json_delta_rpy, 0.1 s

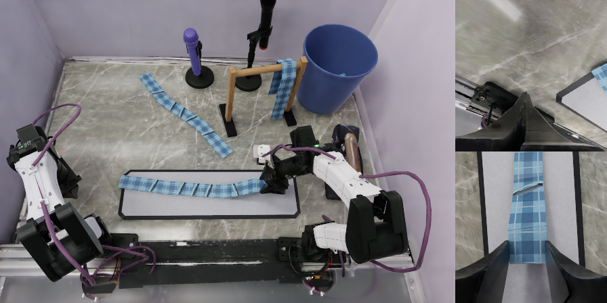R 181 -156 78, -3 77 -63, 100 -2 -7, 44. L 125 389 92, 11 11 -99, 69 -72 0, 0. Camera -217 -6 980, 49 -4 -87, 1 -100 6

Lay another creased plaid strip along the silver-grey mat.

{"right": {"position": {"x": 0.5, "y": -4.4, "z": -4.4}, "rotation": {"roll": -0.5, "pitch": -0.1, "yaw": -0.2}, "grip": 0.32}}
